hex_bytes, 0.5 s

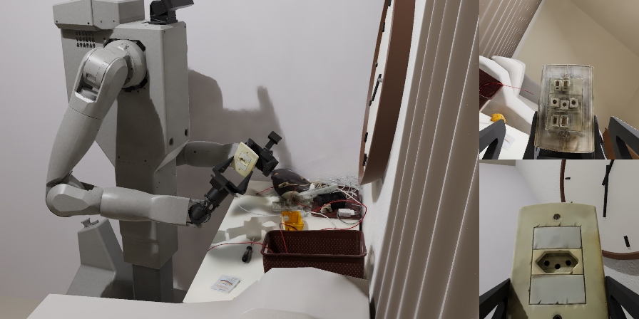R 6 644 1699, 65 -72 24, 73 51 -45, 78. L 54 635 1763, -18 -36 -92, -77 -53 36, 89. Camera 895, 0 34 94, 100 0 0

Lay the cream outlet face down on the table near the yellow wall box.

7B47D788F7F88D881D5357EE8778256FA88E7BC009
